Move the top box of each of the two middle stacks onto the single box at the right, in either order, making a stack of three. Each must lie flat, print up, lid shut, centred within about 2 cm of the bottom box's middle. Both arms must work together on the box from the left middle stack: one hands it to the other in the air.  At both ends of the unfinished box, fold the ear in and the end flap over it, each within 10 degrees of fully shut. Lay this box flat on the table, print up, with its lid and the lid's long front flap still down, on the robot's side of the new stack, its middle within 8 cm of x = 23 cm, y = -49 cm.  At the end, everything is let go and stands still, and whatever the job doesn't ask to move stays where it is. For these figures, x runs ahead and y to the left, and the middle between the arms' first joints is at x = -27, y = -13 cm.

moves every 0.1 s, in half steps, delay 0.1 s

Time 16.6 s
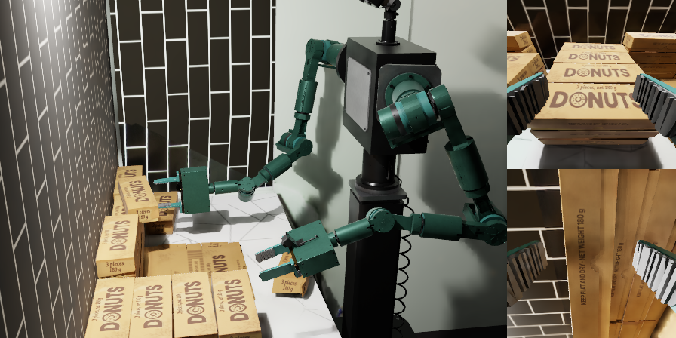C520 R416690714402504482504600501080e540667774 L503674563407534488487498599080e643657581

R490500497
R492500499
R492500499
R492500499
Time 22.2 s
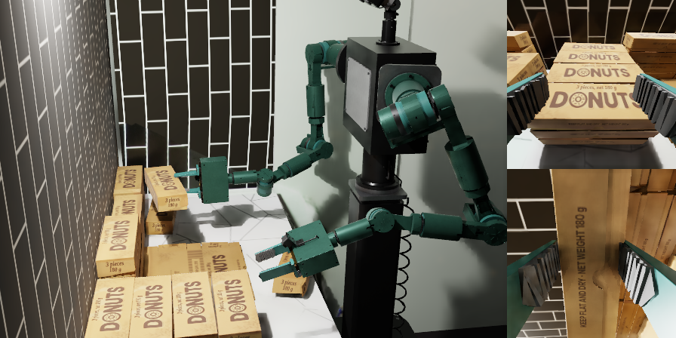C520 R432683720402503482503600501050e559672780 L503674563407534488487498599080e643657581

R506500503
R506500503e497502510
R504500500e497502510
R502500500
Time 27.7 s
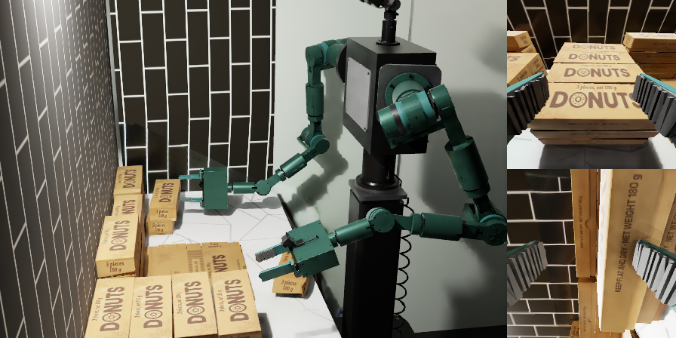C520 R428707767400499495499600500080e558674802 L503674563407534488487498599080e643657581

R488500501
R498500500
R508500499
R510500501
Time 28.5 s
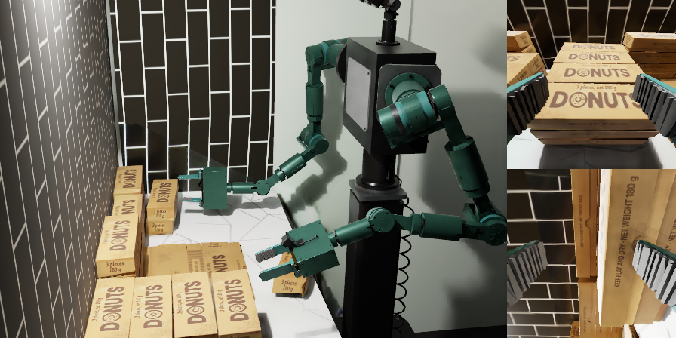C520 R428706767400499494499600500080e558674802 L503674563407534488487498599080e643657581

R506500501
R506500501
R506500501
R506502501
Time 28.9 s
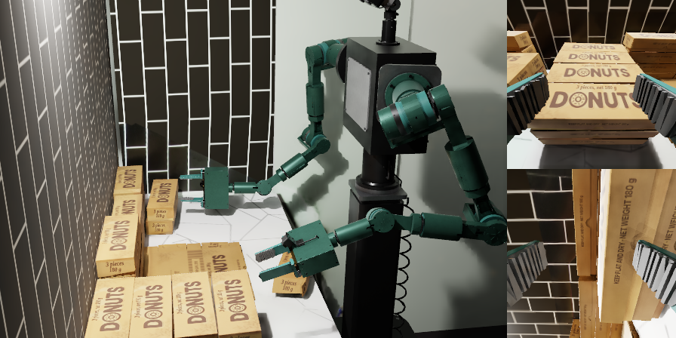C520 R429706767400499494499600500080e559674802 L503674563407534488487498599080e643657581

R504502500
R504500499
R506500501
R506500501
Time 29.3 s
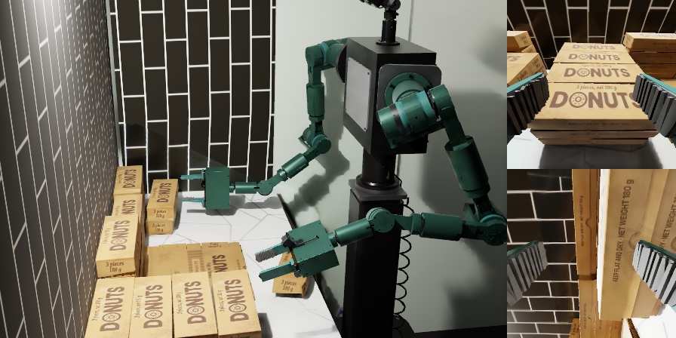C520 R430706767400499494499600500080e560674802 L503674563407534488487498599080e643657581

R504500500
R504500500
R506502501
R506502501
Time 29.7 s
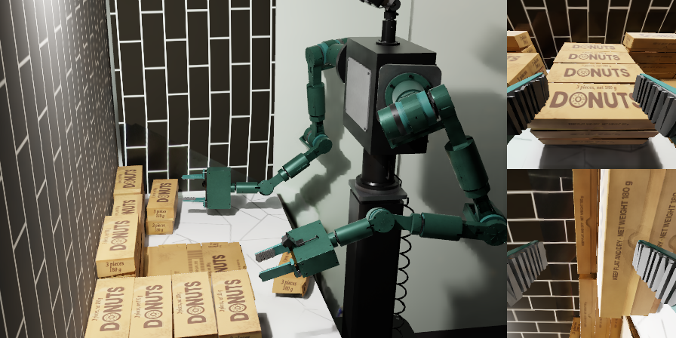C520 R431706767400499494499600500080e561674802 L503674563407534488487498599080e643657581

hold
hold
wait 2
R504498486e502500496
R518496448496496500500e502500484
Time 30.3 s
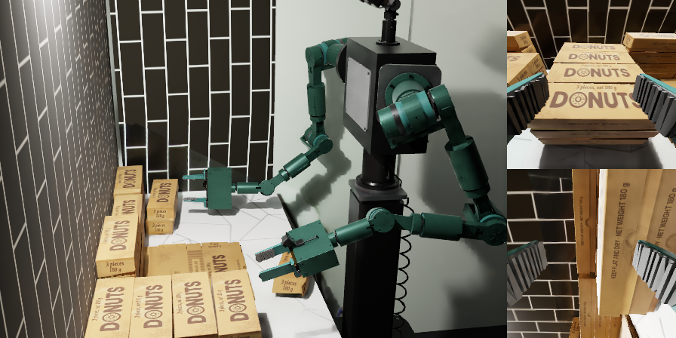C520 R432707767400499494499600501080e562674802 L503674563407534488487498599080e643657581

R538490402492494501500e504500468
R557482368492494503500e504498450
R571472346492496503500e503496440
R587466333494496501500e502494434
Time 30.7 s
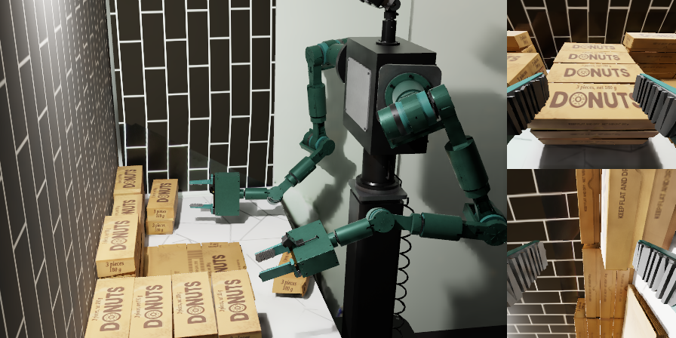C520 R440705749400498491498600497080e563674796 L503674563407534488487498599080e643657581

R597460335496494500500e504490432
R602452345e504488432
R599452365500496498500e502486436
R593454384504496497500e503486446
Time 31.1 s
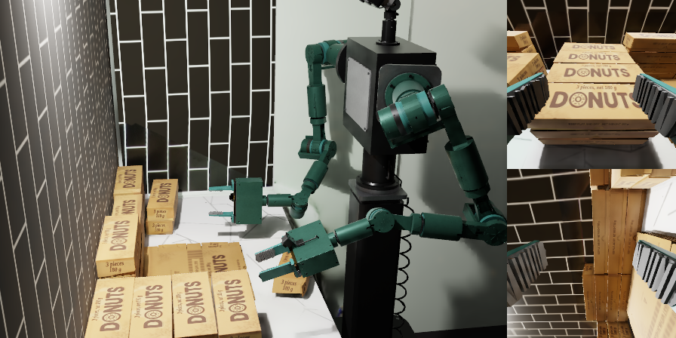C520 R463696711401497488498600495080e564672781 L503674563407534488487498599080e643657581

R579460413506496497500e502486454
R560468437506496499500e500490468
R535480462e499492478
R512492485e499498492
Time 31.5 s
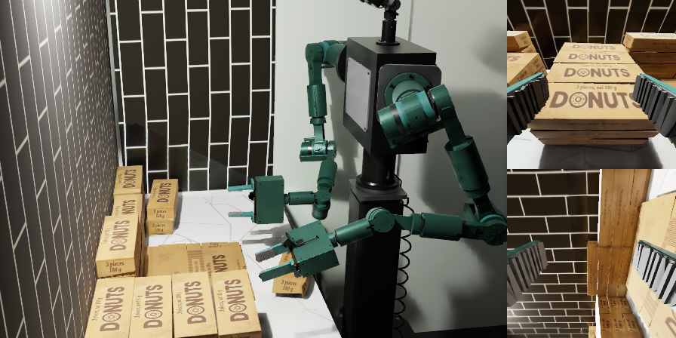C520 R478688694401500485500600500080e564669772 L503674563407534488487498599080e643657581

hold
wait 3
L498500502e498502500
L495500509504502502500e496502500
L488500519506504503500e494504497
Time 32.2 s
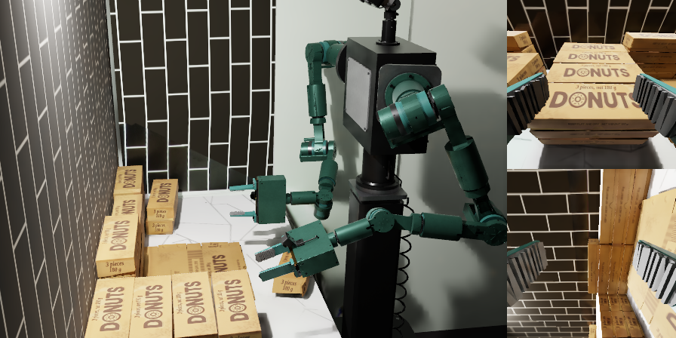C520 R479688693401500485500600500080e564669771 L503674564406534489487498599080e643657581

L483500526510506503500e488508497
L478500534513508506500e486510496
L475498541515510508500e482512496
L470494549517512508500e479514493
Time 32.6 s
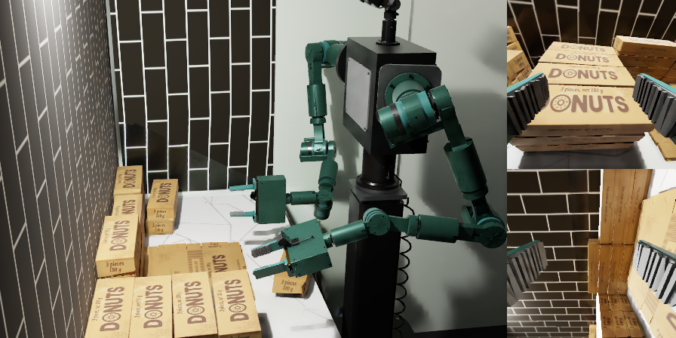C520 R479688693401500485500600500080e564669771 L499675570405531496493489599080e641658580

L467492552519512510500e475516493
L465488556521514513500e473516493
L463484558523514511500e469518492
L463480558527512511500e465518490
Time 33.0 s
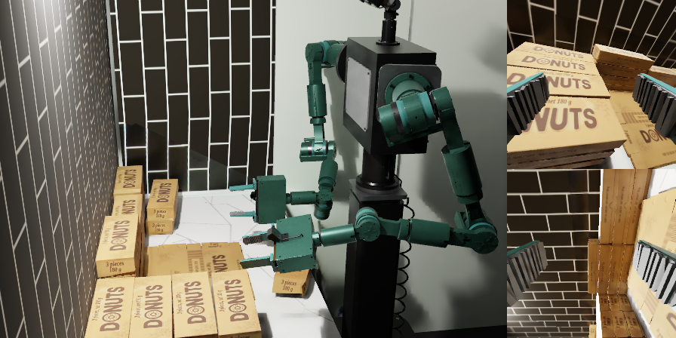C520 R479688693401500485500600500080e564669771 L492673582403523510504474597080e635662579

L461476556527512513500e465518490
L461474554529512514500e461518491
L461470552531512514500e459518491
L460468545531510514500e457518489
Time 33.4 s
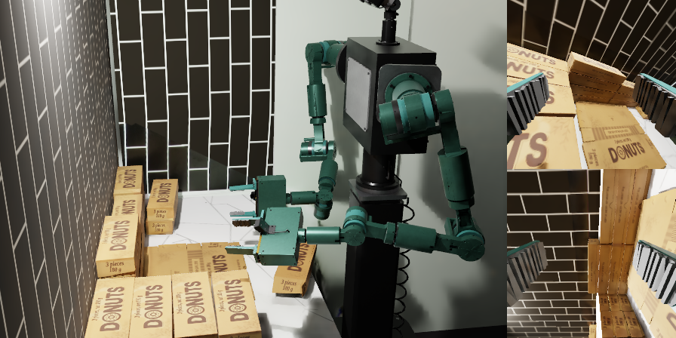C520 R479688693401500485500600500080e564669771 L484667594403510523516456588080e627665577

L459466537533508514500e455516488
L460466531533506512500e455516490
L459466525535504510500e453514490
L458468517533502510500e451512488
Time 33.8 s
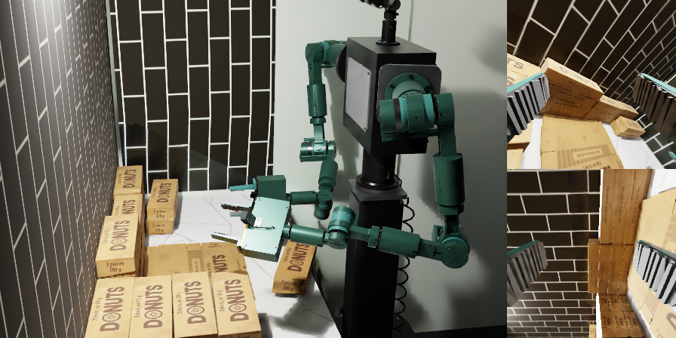C520 R479688693401500485500600500080e564669771 L475660601404494528526438574080e618669574

L457472507531500508500e451512490
L454478500532498506500e449510492
L452482496532496504500e447508491
L453486490532496500500e449506490
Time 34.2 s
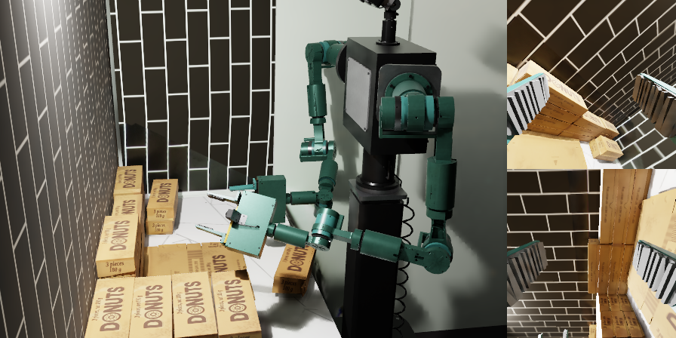C520 R479688693401500485500600500080e564669771 L465655603405482524529423557080e607671572

L451494486532494498500e449504490
L450500482531492498500e449504490
L450508478527492495500e449502490
L451514476525492491500e451500490
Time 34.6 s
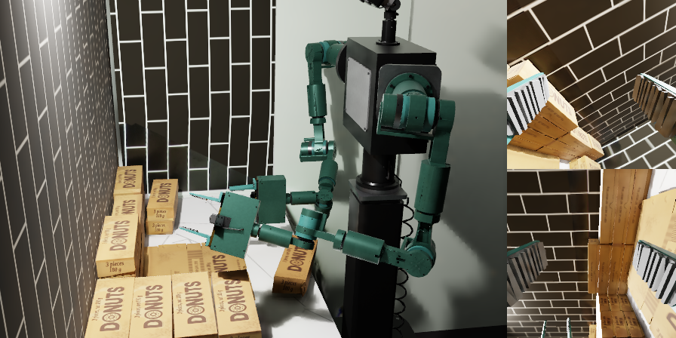C520 R479688693401500485500600500080e564669771 L456655600404479516526413541080e597672570

L453518476526490489500e453498490
L455522476526490489500e453496490
L457526477522490489500e455496490
L461528477518490488500e459494491
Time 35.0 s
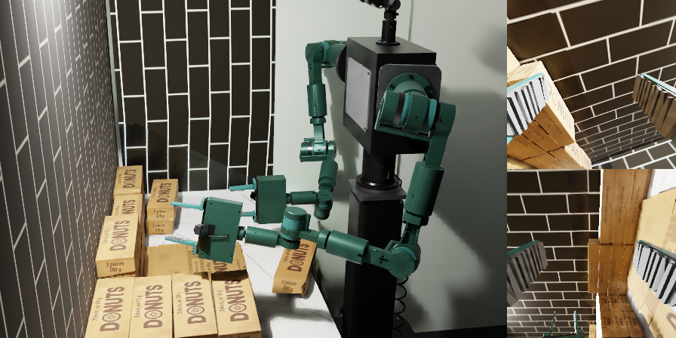C520 R479688693401500485500600500080e564669771 L445660594401485504515404523080e586672568

L464530479518492486500e461494491
L466532480518492486500e465494494
L470532482516492486500e465494494
L474532485512492485500e469492492
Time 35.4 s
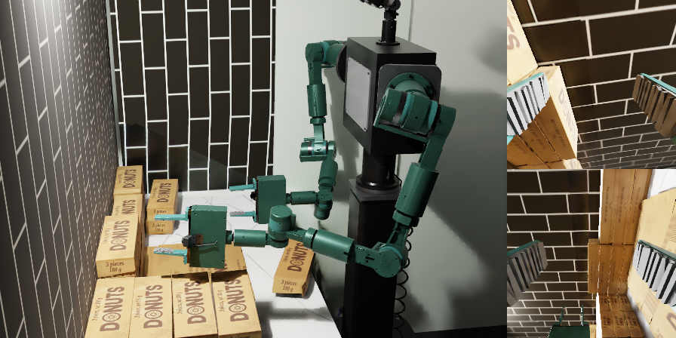C520 R479688693401500485500600500080e564669771 L437667589400496496503401510080e578671566

L477528487512494487500e472494495
L481526490509496489500e476494495
L485524492507496489500e478494495
L489520495507496491500e482494496
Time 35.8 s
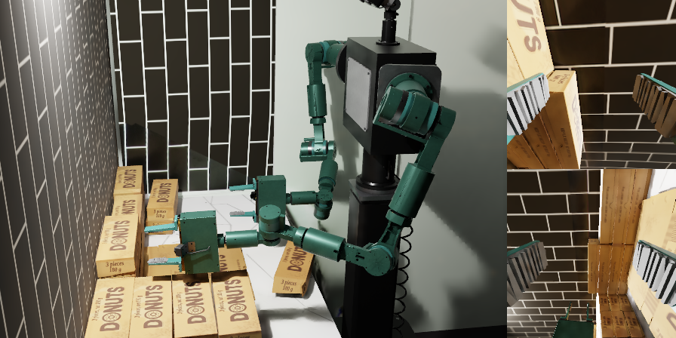C520 R479688693401500485500600500080e564669771 L433674587401507492493400502080e572669565

L491514495507496493500e486496498
L493510495505498495500e490498499
L496506500e494498497
Le498500500
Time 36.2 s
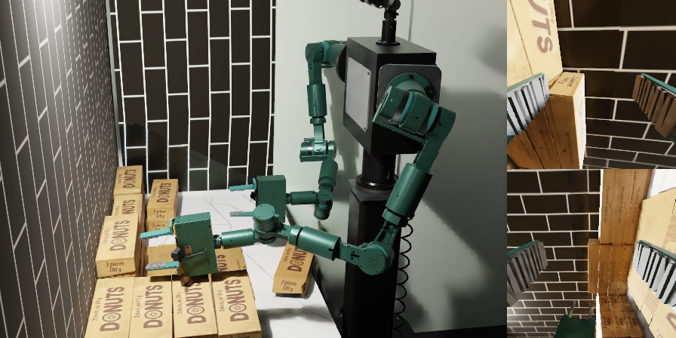C520 R479688693401500485500600500080e564669771 L431677586401512490488401498080e569669564

hold
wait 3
L470498494
L441498491500500498500
L431498491
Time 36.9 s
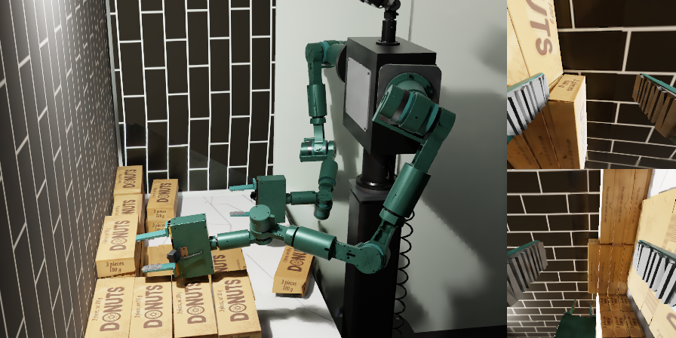C520 R479688693401500485500600500080e564669771 L427678585401513490487401498080e566668564

L459498493
L460496497
L440500499498500498500
L448498500
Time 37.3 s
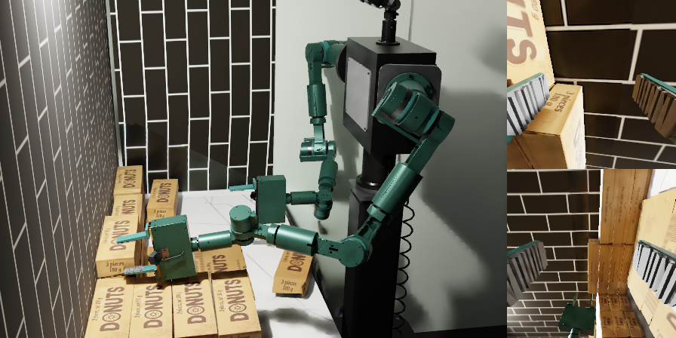C520 R479688693401500485500600500080e564669771 L416678582402514489486401499080e556664566

L484496516
L508498535
L519502539
L526500533
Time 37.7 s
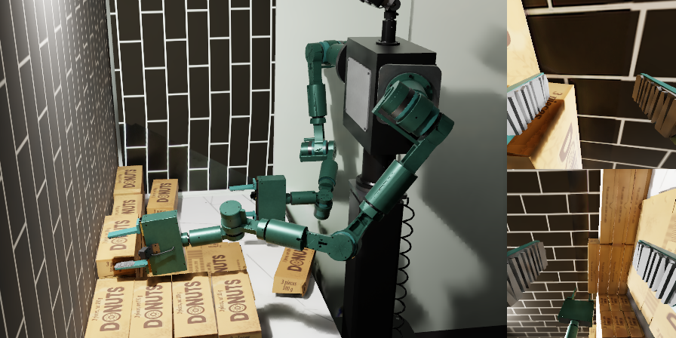C520 R479688693401500485500600500080e564669771 L411676586401514490486401499080e551663569

L530502532
L530502534
L528502534
L528500534
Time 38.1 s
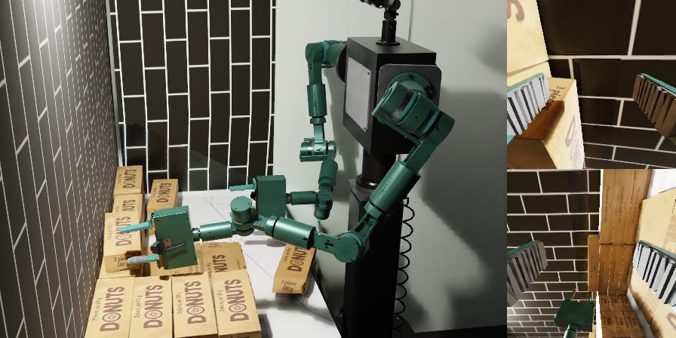C520 R479688693401500485500600500080e564669771 L418676594401514490486401499080e556666573

L530500534
L530502534
L545502530
L559500525
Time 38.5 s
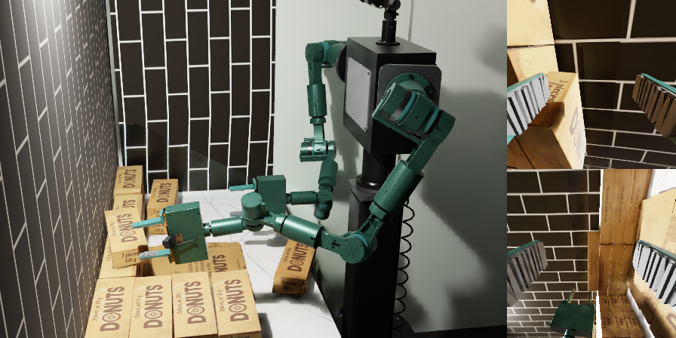C520 R479688693401500485500600500080e564669771 L424676600401514490486401499080e560668576

L558502523
L531504542
L511502562
L504500563
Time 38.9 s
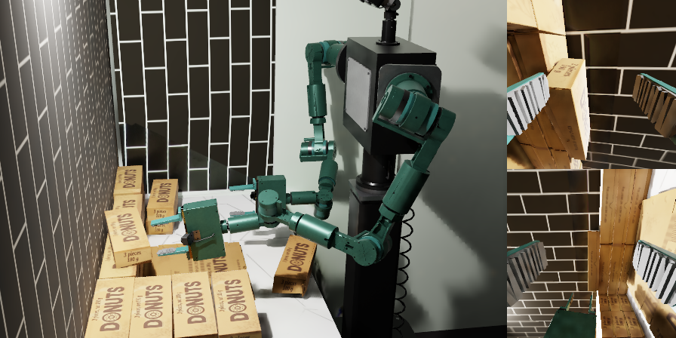C520 R479688693401500485500600500080e564669771 L435678609402514489486401499080e568671580

L499512560502500502500
L493522558501498504500
L494522552500498504500
L494526534497500506500
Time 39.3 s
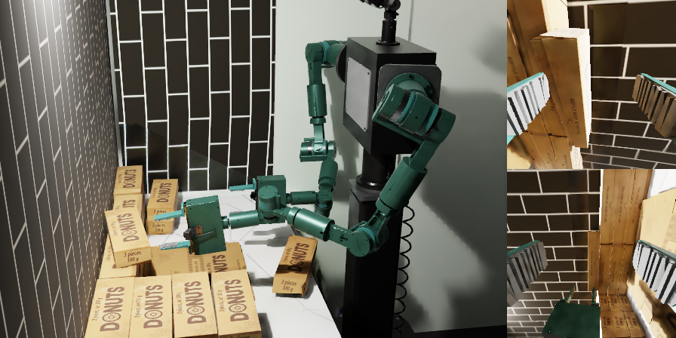C520 R479688693401500485500600500080e564669771 L434681621401512489488401498080e567670591

L496530520499500508500
L497528512499498506500
L497522510498498504500e478492499
L497516510500500504500e479492493
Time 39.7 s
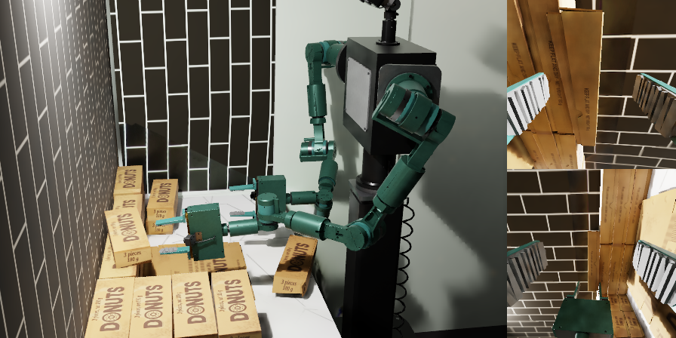C520 R479688693401500485500600500080e564669771 L433686625401508488492400499080e565669595

L497510510
L498510502498500504500
L500508504
L500508504
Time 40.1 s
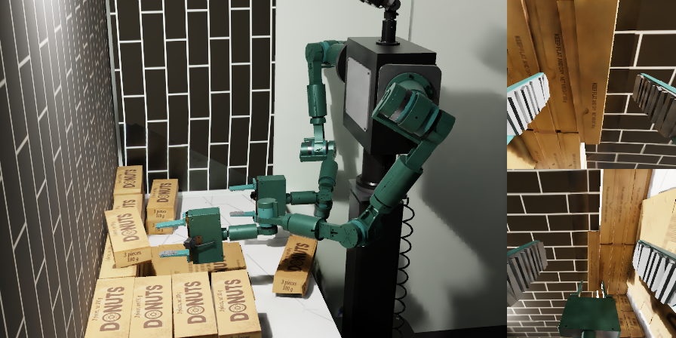C520 R479688693401500485500600500080e564669771 L433690627401505488495400500080e561668596

L498510504500498502500
L497510506
L500506504e487494494
Le489496489
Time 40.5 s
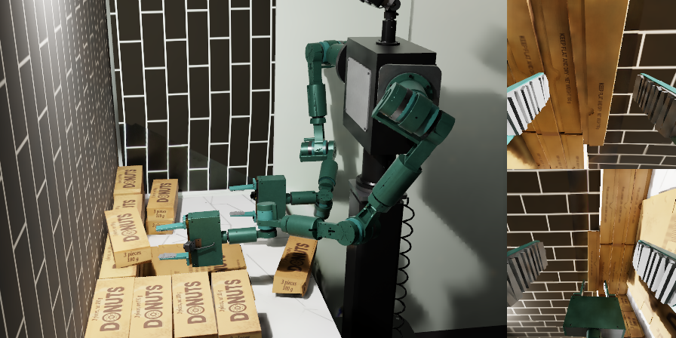C520 R479688693401500485500600500080e564669771 L432692628401504487496400500080e560667597

hold
hold
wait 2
L484498496
L473498493502500502500
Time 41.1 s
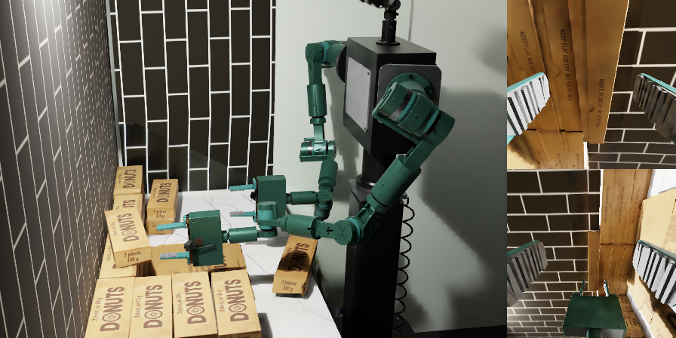C520 R479688693401500485500600500080e564669771 L432691629401504487496400500080e558666596

L473498493
L479498493
L482496496
L486498496
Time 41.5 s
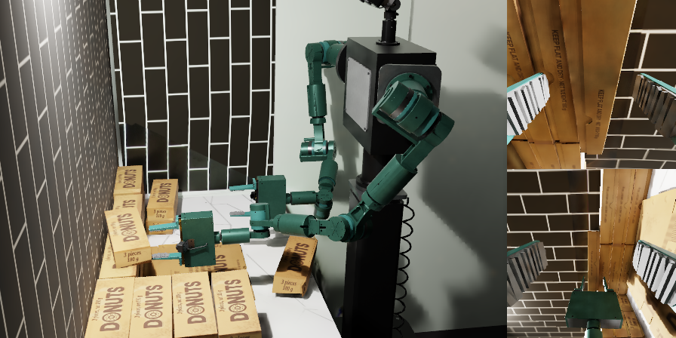C520 R479688693401500485500600500080e564669771 L427691627401503487497400499080e554664597

L488498497
L490500497e485494492
L490500499e485492490
L488500497
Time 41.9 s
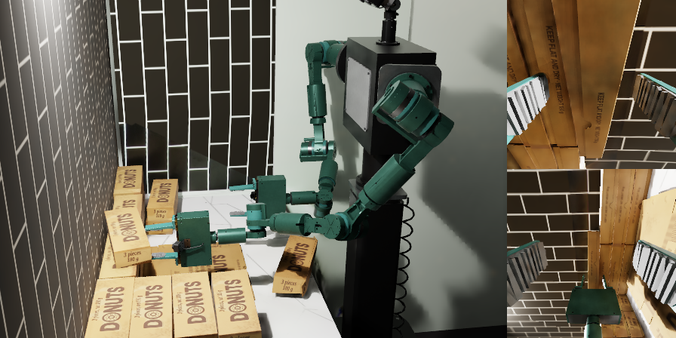C520 R479688693401500485500600500080e564669771 L424691627401503487497400499080e551663597

L490498497
L496498498500502500460
L498500500500502500460
L500502500500500500468
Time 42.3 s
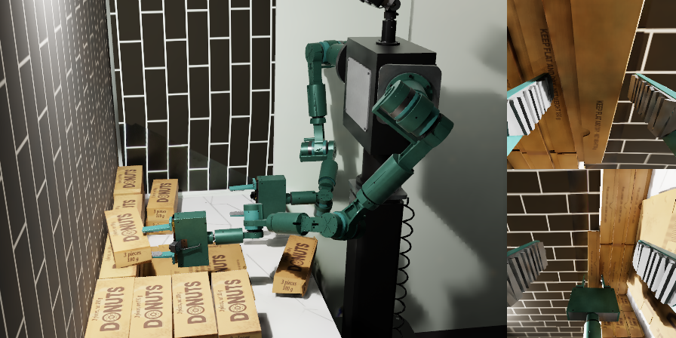C520 R479688693401500485500600500080e564669771 L423691626401503488497400499065e549662596

L500500500500500500480
L500500500500500500489
L500500500500500500490
L500500500500500500490
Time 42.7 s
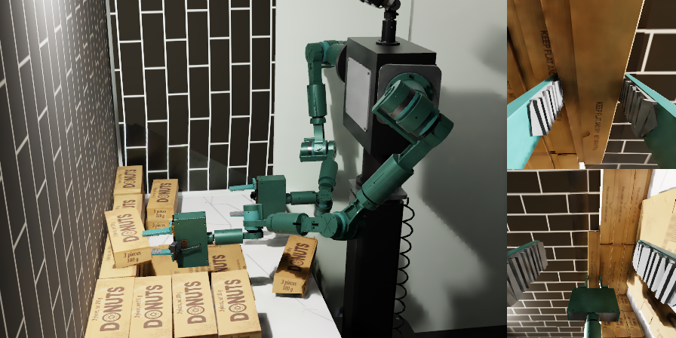C520 R479688693401500485500600500080e564669771 L423691625401503488497400499050e549662596

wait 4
L533478514
L567458526
L569472531
L562492534
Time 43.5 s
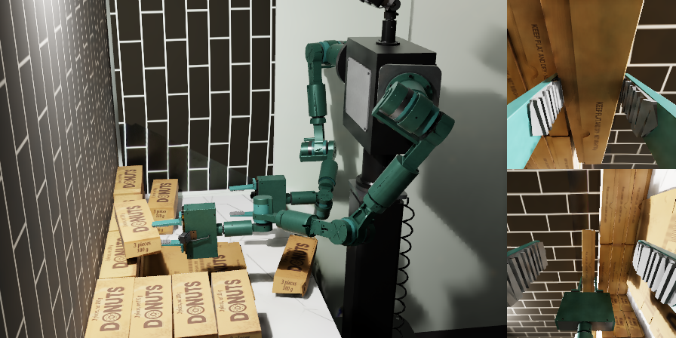C520 R479688693401500485500600500080e564669771 L431685629401502488498400499050e556666594

L560494536
L539500523
L533502528500504500490
L543500544500508500490e514504498
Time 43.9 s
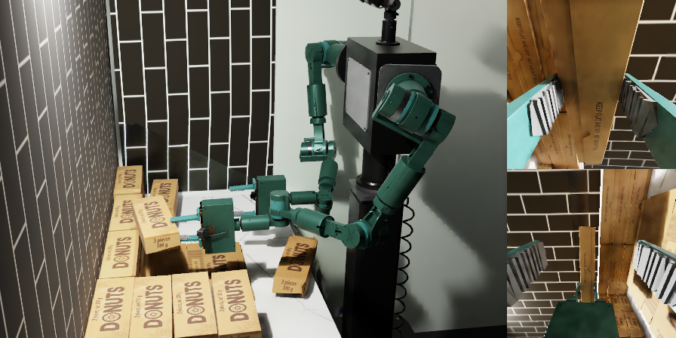C520 R479688693401500485500600500080e564669771 L441684636401503488497400499050e564669595

L546500550500508500490e514504500
L529502528
L526504533500506502490
L536504551500510502490
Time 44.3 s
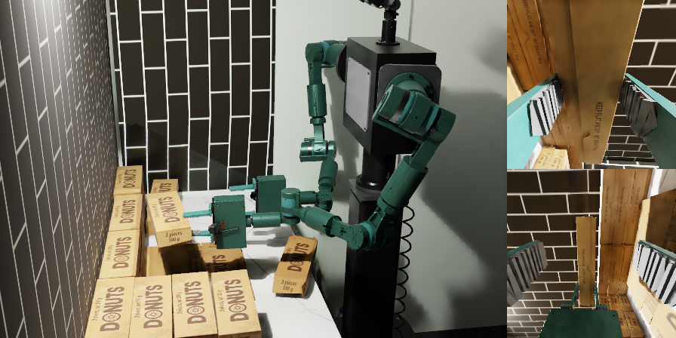C520 R479688693401500485500600500080e564669771 L449684644400503493497400500050e568669596

L539506557500510500490
L526504537
L526504537500506500490e498498504
L536504551500510502490e498498504
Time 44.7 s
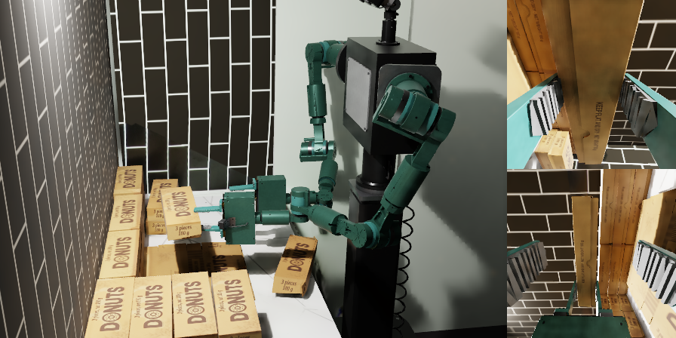C520 R479688693401500485500600500080e564669771 L456685654400502499498400500050e570670599

L536504551500510502490
L526504535500506500490
L522504531500504500490
L522502531500506500490
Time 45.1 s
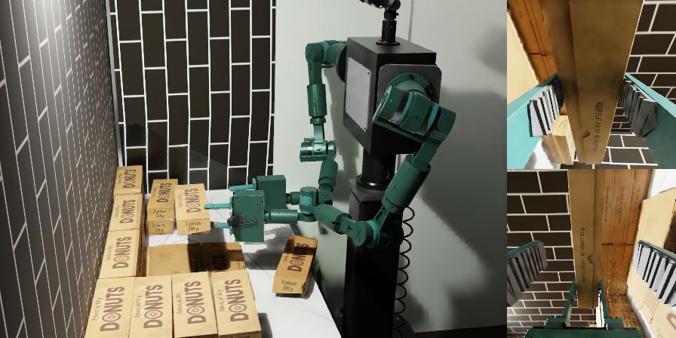C520 R479688693401500485500600500080e564669771 L462686663400501505499400500050e571669600

L519502527e494498501
L515502522500504500490e488496501
L512502520
L508500513502502502490
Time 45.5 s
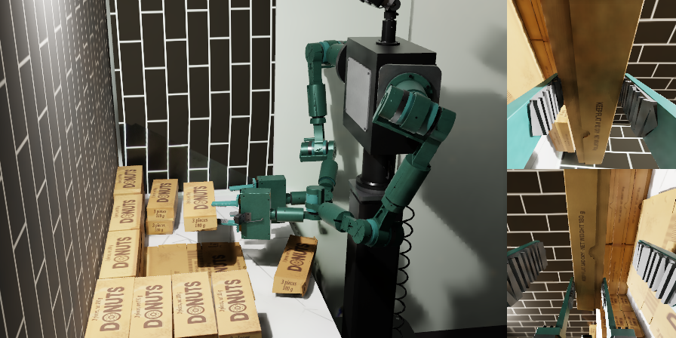C520 R479688693401500485500600500080e564669771 L467687669400502509498400500050e571669602

L509500511
L507500509500502500490
L505500509e488498497
L505502509e484496496
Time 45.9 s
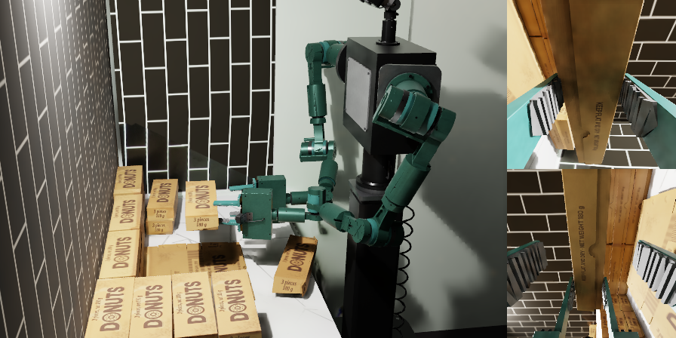C520 R479688693401500485500600500080e564669771 L468687671400501510499400500050e571669602

L505500507500502500490
L503498506
hold
hold
